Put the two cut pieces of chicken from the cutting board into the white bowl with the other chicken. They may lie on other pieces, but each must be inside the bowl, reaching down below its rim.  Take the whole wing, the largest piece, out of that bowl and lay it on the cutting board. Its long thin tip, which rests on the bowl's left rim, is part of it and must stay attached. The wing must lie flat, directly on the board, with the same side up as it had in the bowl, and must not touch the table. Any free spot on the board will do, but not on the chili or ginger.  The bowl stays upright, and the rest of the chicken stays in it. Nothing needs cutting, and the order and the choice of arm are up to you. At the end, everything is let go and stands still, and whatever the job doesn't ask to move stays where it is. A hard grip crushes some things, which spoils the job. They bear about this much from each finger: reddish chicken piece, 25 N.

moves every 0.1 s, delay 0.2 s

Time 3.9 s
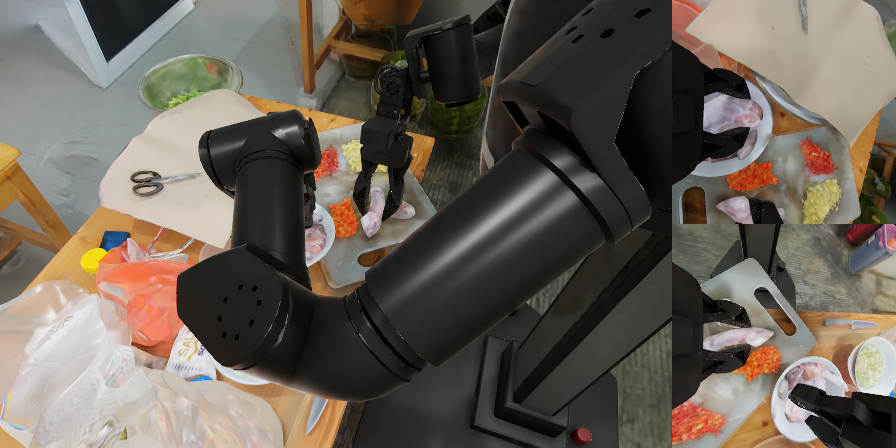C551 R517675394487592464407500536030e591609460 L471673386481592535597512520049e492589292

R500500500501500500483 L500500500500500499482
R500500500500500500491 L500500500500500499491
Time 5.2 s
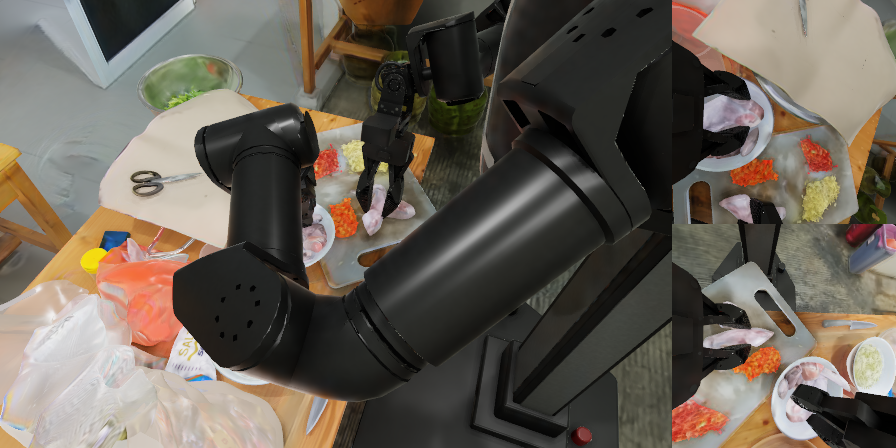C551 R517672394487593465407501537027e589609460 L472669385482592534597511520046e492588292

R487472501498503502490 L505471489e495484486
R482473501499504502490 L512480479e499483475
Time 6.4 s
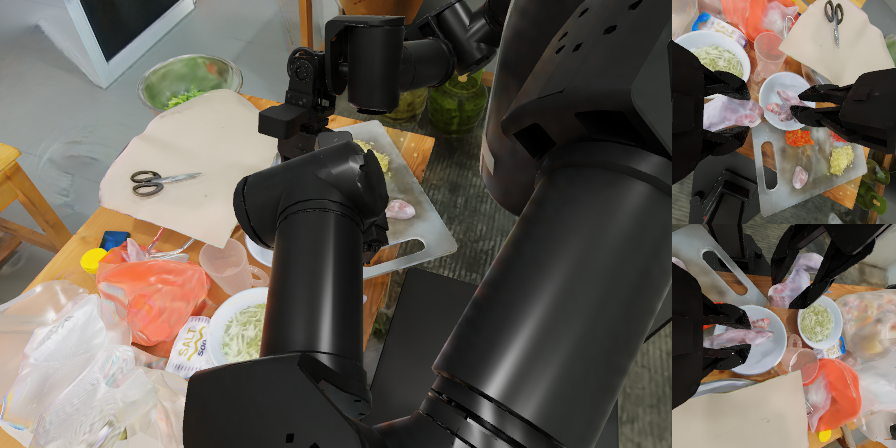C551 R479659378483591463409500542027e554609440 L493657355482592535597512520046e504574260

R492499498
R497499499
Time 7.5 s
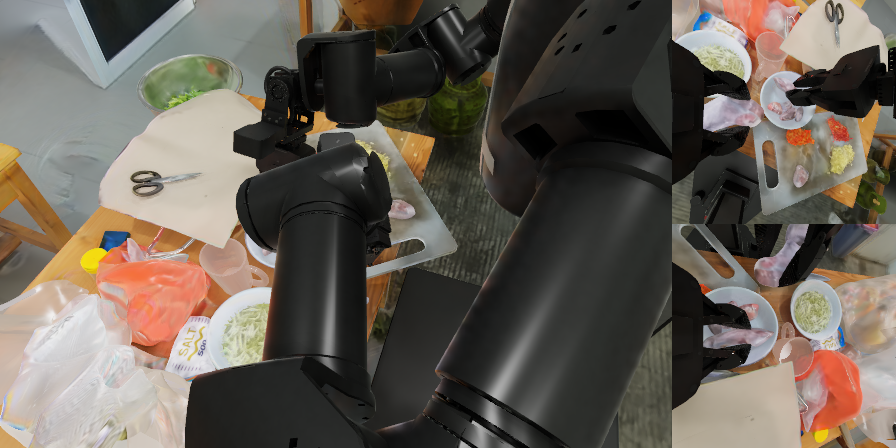C551 R471665375483591463409500542026e552610433 L494657355482592535597512520046e504573260

R501507499e498498506
R499502502500500500514
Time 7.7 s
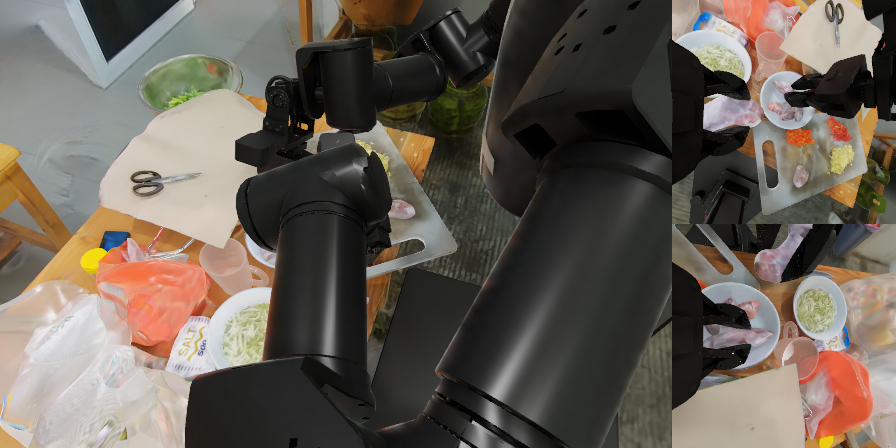C551 R472668375483591463409500542026e553610433 L494657355482592535597512520046e504573260

R500501501500500500510
R500500501500500500508
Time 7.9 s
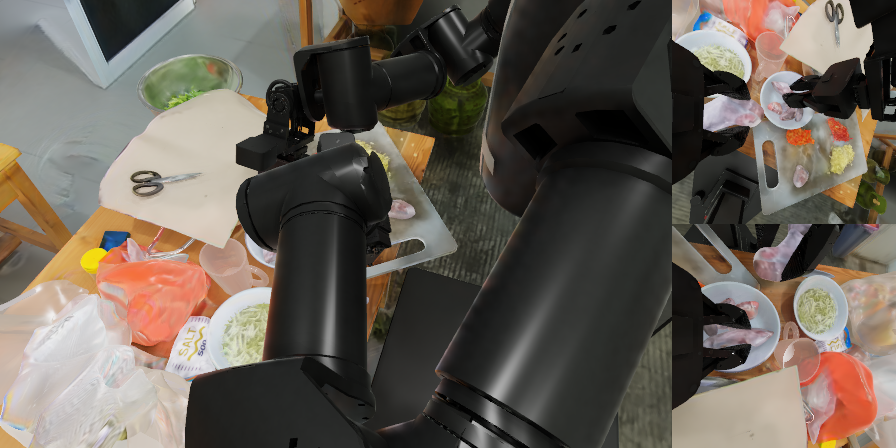C551 R472669375483591463409500542027e553610434 L494657355482592535597512520046e504573260

hold
hold
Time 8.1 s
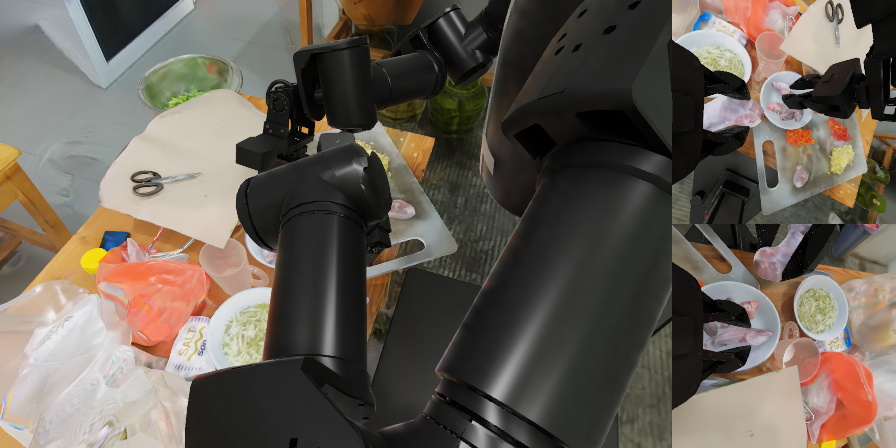C551 R472669375483591463409500542035e553610434 L494657355482592535597512520046e504573260

hold
hold
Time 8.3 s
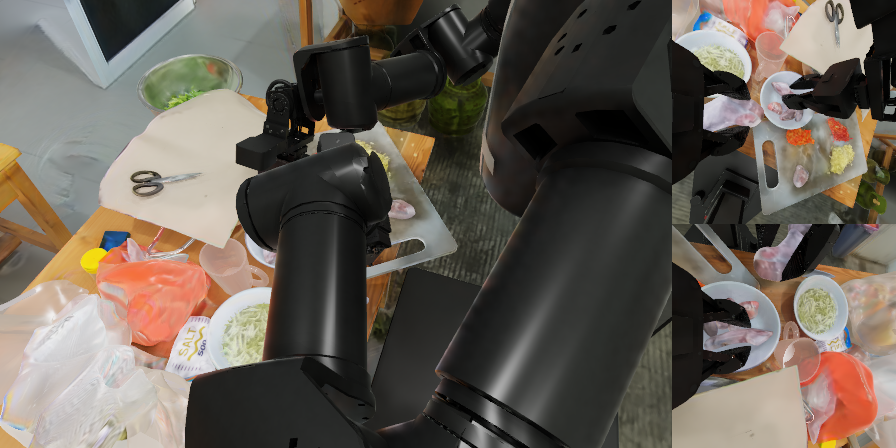C551 R472669375483591463409500542036e553610434 L494657355482592535597512520046e504573260

hold
R500497500
R500494500
R501483501
R502474502
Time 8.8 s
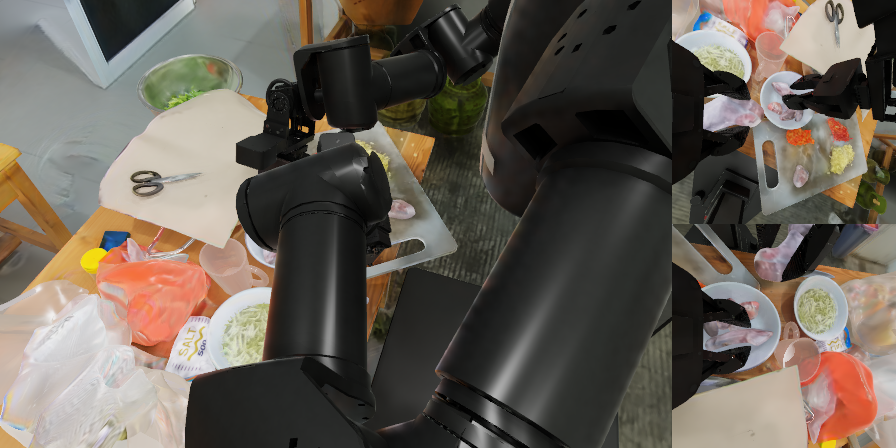C551 R472669375483591462409501542036e552610434 L494657355482592535597512520046e504573260

R513474507
R525479511500500502500
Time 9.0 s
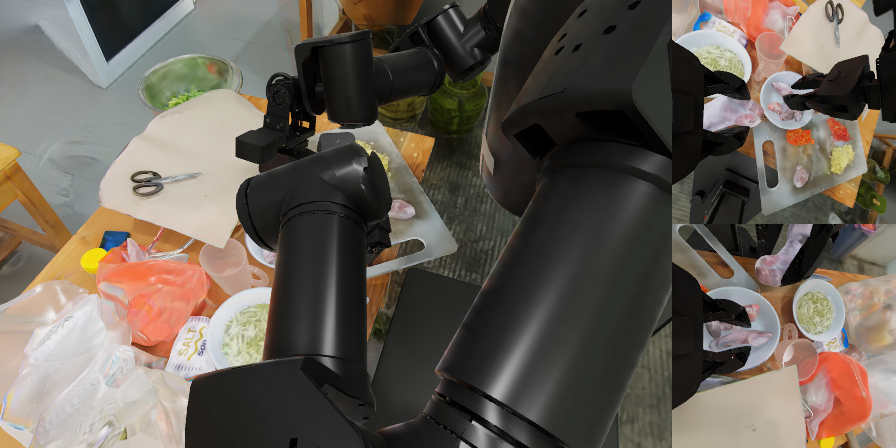C551 R473665375484591462409502542036e552609436 L493657355482592535597512520046e504573260

R542490517499500501507
R553497519498500501507
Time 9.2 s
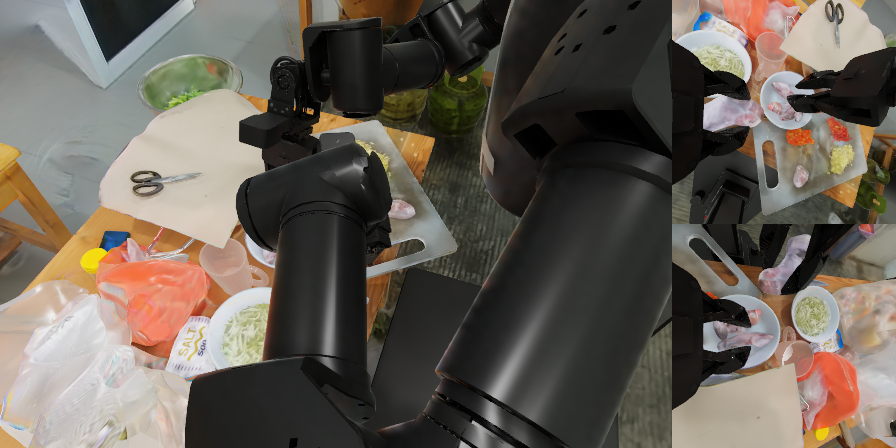C551 R476660377483591463410501543036e552608439 L494657355482592535597512520046e504573260

R560505522498500500510
R560507521498500500507
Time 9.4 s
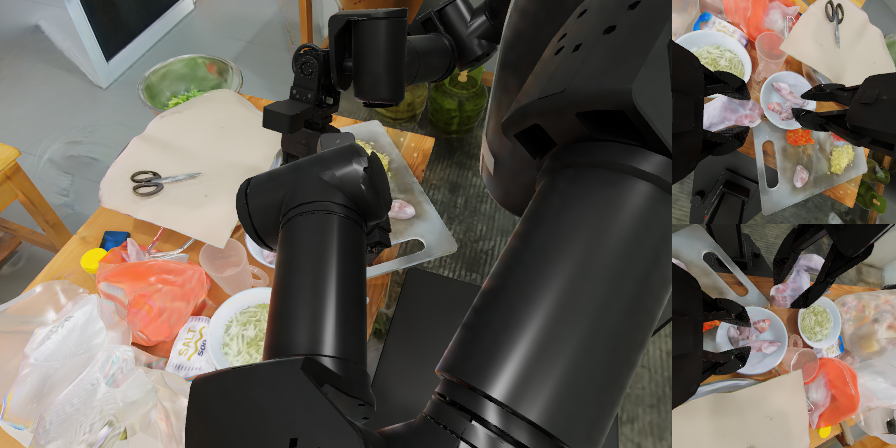C551 R484658381482591462410500543039e559610445 L494657355482592535597512520046e504573260

R558511523498500500509
R558513522498500501507
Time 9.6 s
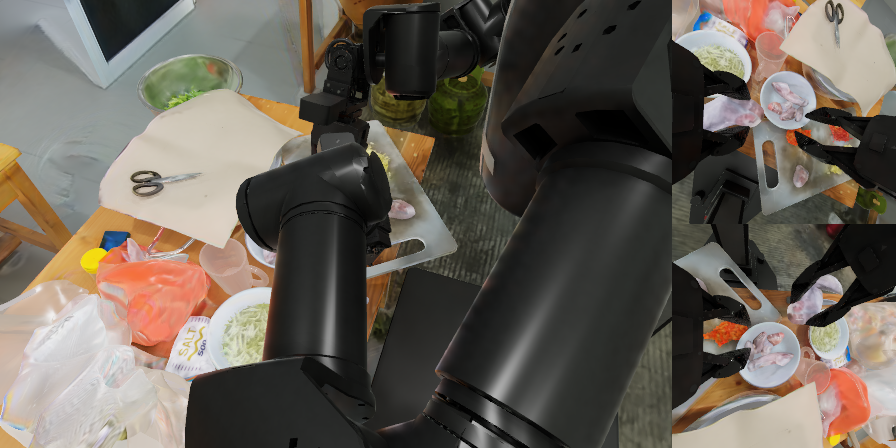C551 R496659386482590461410500543044e570611451 L494657355482592535597512520046e504573260

R559515522498501500509
R558515520498501499506
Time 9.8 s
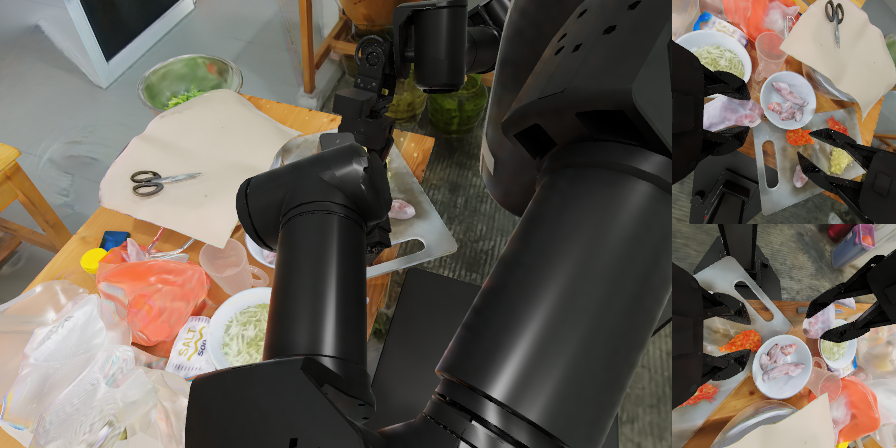C551 R507661391480589460409499542049e584611456 L494657355482592535597512520046e504573260

R547515517499501499505e564482505
R537515514e550483502
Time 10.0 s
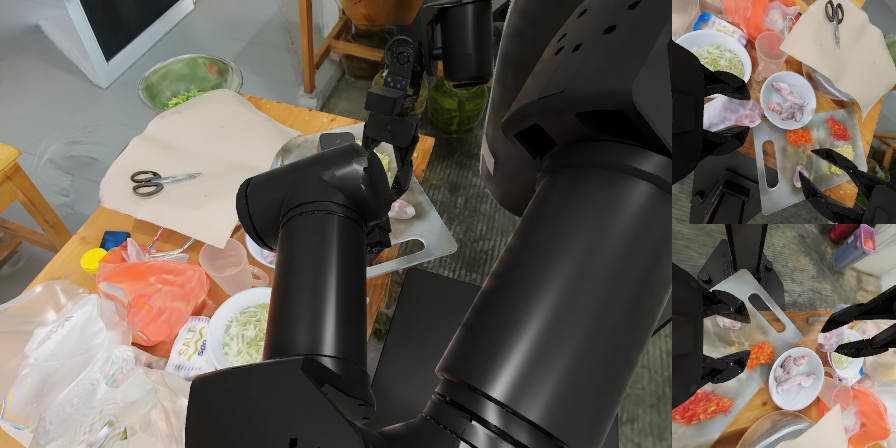C551 R518663395480589458409499542054e598609459 L494657355482592535597512520046e504573260

R522510509
R511506505
